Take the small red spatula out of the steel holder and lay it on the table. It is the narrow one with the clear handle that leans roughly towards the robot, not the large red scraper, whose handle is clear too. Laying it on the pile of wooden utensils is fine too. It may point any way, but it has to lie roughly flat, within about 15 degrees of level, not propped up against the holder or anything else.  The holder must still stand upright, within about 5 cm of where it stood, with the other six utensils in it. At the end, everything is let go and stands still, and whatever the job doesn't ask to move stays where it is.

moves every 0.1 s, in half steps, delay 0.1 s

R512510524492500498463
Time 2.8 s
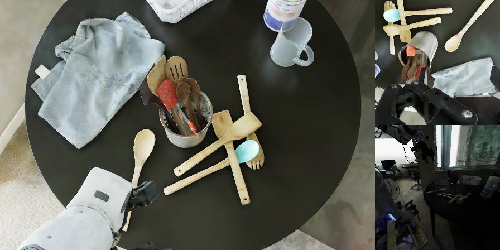C574 R470692272513593536408525469088e495621135

R525520551486498498463
R529522559484498498466
R538524577478498496476
R542524585476498494486
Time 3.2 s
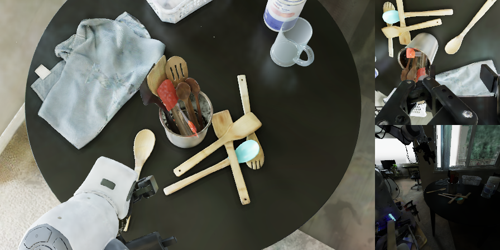C574 R473696277513594530408523468055e495619142

R544524591474496493500
R546528597472496491500
R546530599472496491500
R546530599472496491500
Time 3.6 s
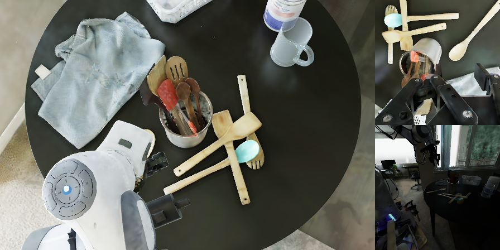C574 R478700287515597521409521465050e493618156

R546532599472496491500
R548532597472496491500
R548532597472496493500
R550536595472496493500
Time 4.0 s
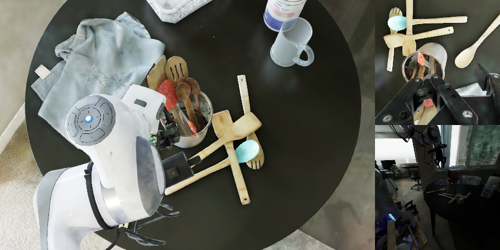C574 R484707300518598506410519461050e492621178

R550538595472494493500
R550540591472494493500
R548546587474494493500
R548550579474496493500
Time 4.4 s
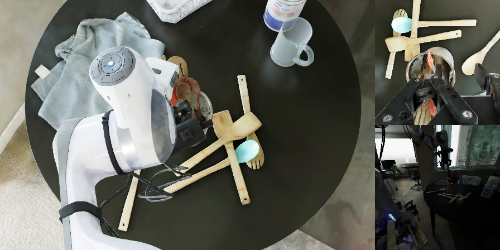C574 R491715310520598494411515458050e492628195

R545546571476496494500
R537536561480496494500
R531530547484496496500
R525524533488496496500
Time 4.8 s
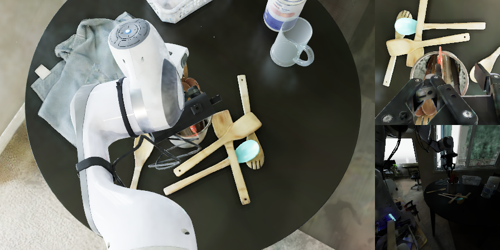C574 R496723317522596484411513456050e492636209

R524518522490496496500
R522512516490498496500
R520508512492498496500
R520508512492498496500
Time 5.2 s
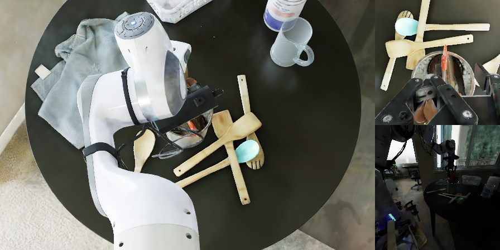C574 R497728319523595480412511455050e492641214

R520508510492496498500
R520508510492496498500
R520506510494496498500
R518500510
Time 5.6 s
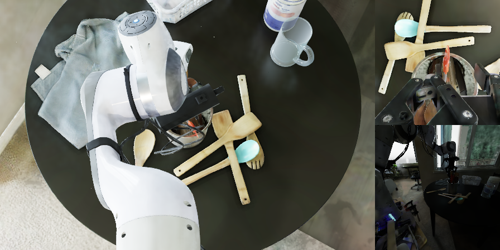C574 R498730319523595477412511454050e492643216

R514494508
R512490506
R512488506
R512488506
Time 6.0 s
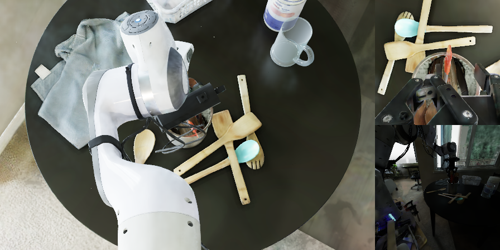C574 R499731320523594477412510454050e492644218

R510492506
R508496504
R504500502
hold
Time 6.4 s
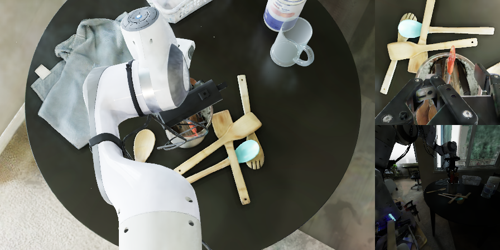C574 R500730321524594476413511453050e492645218

hold
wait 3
R502528494
R506558490500496498500
R508566490
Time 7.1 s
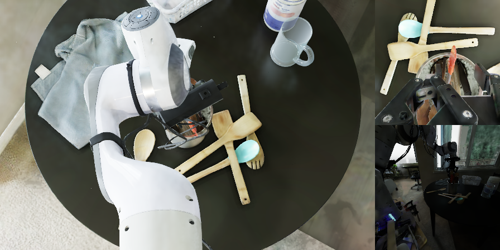C574 R500731320524594476413511453050e493646219

R512582486
R516588484
R514568486
R510542488506500500460
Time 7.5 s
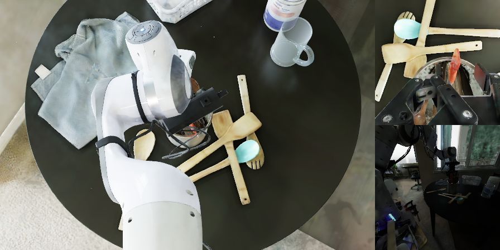C574 R502743318526593475414510451050e493647220

R504518494506500500460
R500506496506500500460
R500502496506500500462
R500502496506500502472
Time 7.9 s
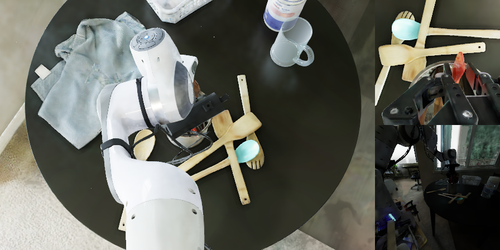C574 R503746318526593475414510450023e493647220

R500500494504500500481
R500498490502502500490
R500498492502502500490
R500500492500502500490
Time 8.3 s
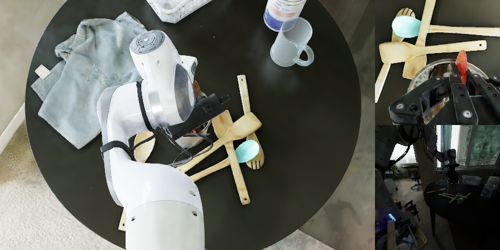C574 R503746318526594477414511450010e493646219

R500500494
R500502496
hold
hold
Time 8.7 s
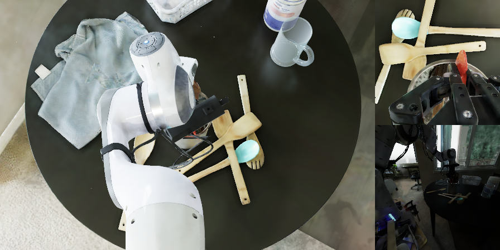C574 R503745318526594477414512451010e493645218

R502480490
R504460482
R513426462
R517398444
R519378430
R520370422
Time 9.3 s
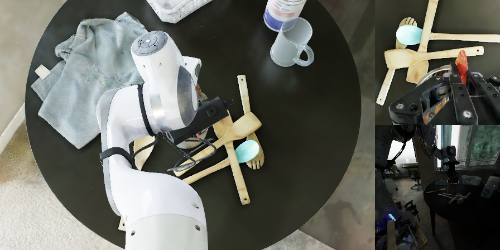C574 R505735313526594477413512452010e494639212

R520370418
R522374418
R522376418
R520380420498496504490
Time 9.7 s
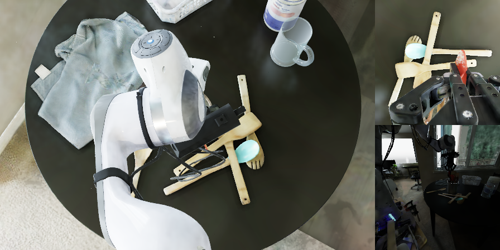C574 R509718303526594477413513453010e495630201

R518384424498496504490
R515390428498494504490
R507424450498494504490
R501456470498494504490
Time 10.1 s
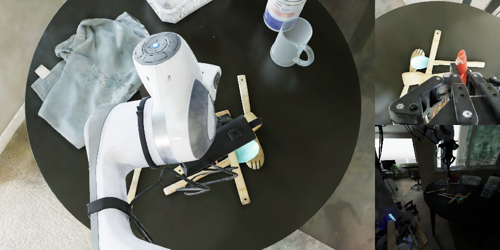C574 R513701293527594478413514453010e495624189

R496484486496496504490
R496498496496496504490
R496500500496496504490
R496496504496496504490
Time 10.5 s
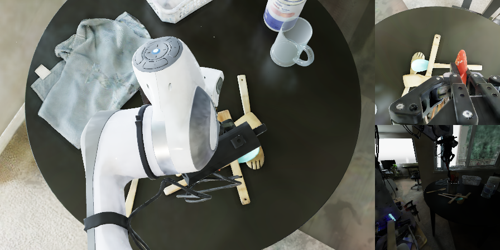C574 R513698290527594478413514452010e495622185

R496494504498496504490
R496494506
R496494506
R498494506
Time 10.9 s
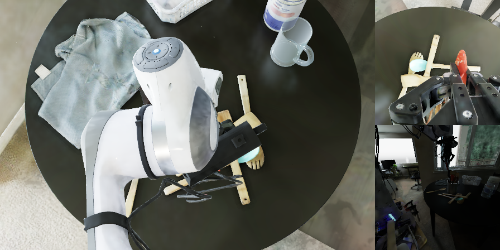C574 R513698289526594478414512450010e495623185

R498496506
R500500506
R500502506
R500504504
